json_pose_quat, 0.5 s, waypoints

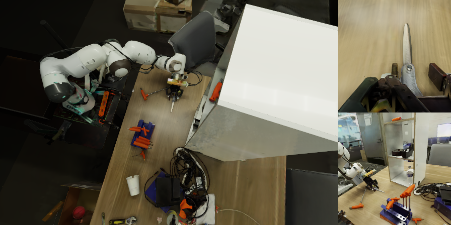R 573 234 16, 5 -75 -66, -99 -10 3, 45. Camera 681 -255 1271, -8 29 -95, 96 27 0
{"arm": {"position": [0.573, 0.234, 0.016], "rotation": [0.289, 0.679, -0.607, 0.296], "gripper": 0.045}}

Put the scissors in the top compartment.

{"arm": {"position": [0.580, 0.231, 0.015], "rotation": [0.275, 0.678, -0.608, 0.309], "gripper": 0.002}}
